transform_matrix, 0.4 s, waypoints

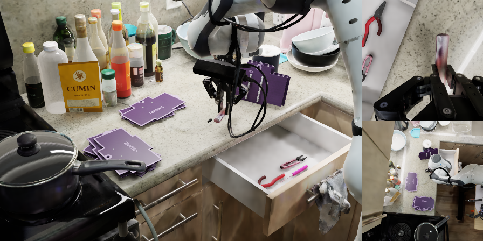R 617 -199 47, 2 0 -100, 90 44 2, 18. Camera -243 638 764, 66 -52 -54, -62 -78 0
matrix: -0.436 0.900 0.022 0.617 0.900 0.436 0.000 -0.199 -0.010 0.020 -1.000 0.047; gripper: 0.018

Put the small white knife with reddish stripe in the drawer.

matrix: -0.436 0.900 0.001 0.607 0.900 0.436 -0.001 -0.199 -0.001 0.001 -1.000 0.058; gripper: 0.000
